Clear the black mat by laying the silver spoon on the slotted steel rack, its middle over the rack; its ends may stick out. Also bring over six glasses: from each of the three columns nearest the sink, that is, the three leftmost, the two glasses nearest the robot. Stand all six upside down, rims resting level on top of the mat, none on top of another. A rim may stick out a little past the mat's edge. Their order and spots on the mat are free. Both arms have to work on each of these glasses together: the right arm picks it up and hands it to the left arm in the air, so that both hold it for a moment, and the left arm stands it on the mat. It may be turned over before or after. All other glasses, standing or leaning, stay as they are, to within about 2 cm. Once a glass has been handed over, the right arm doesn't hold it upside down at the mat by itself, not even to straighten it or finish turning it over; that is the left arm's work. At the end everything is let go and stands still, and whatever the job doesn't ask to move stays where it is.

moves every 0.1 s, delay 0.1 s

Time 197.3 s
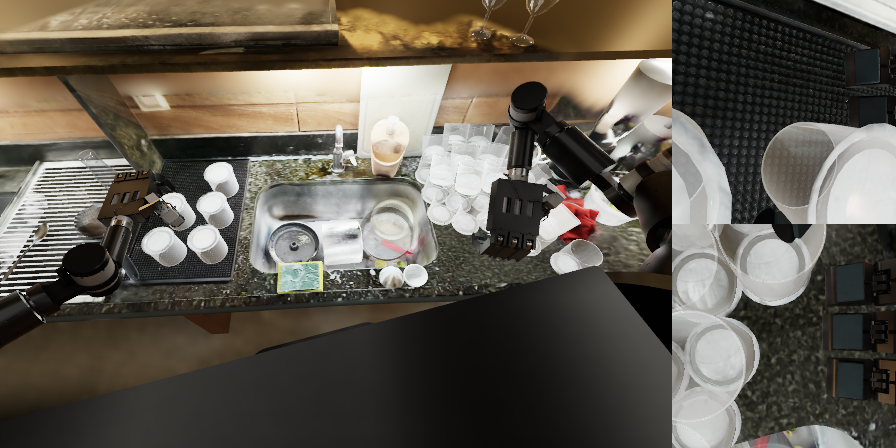C557 R616668348518591538574462555034e640607335 L381676373513599498427511567056e340613260 E486557

R500513500
R500513500
R500513500
R500513500
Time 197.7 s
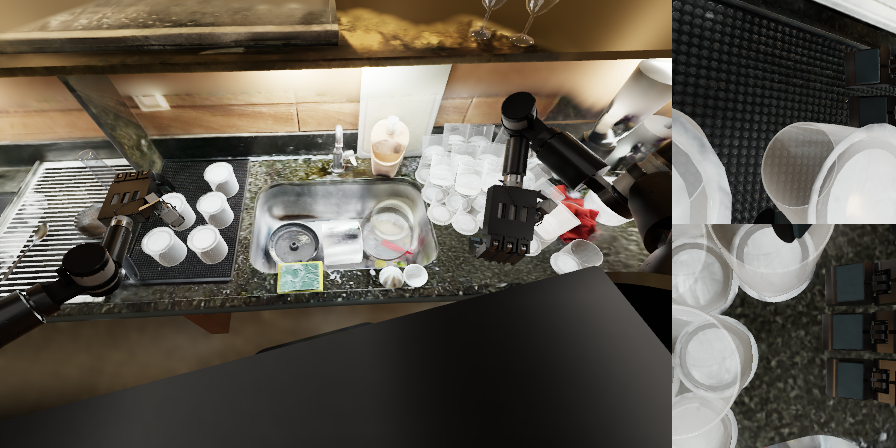C557 R616674348518591538574462555034e639609335 L381676373513599498427511567056e340613260 E486557

R500513500
R500513500
R500513500
R500513499
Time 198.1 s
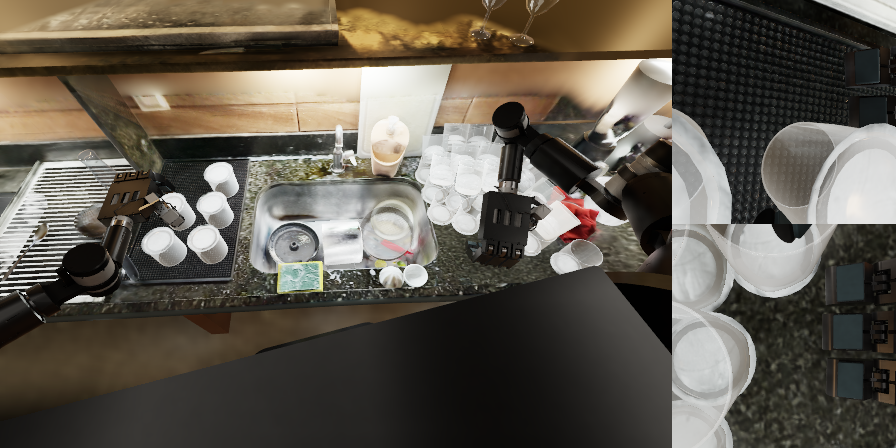C557 R616680348518591538574462555034e637610335 L381676373513599498427511567056e340613260 E486557

R500513499
R500507500
hold
R500500501500499500468
